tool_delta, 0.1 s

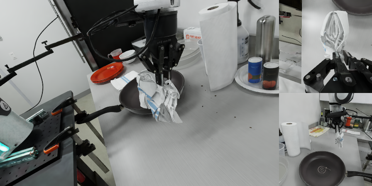R -7 212 367, -22 97 -11, 83 25 50, 14. Camera 429, -18 52 84, 94 34 0

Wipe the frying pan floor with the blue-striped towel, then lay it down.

R470495533501497496487
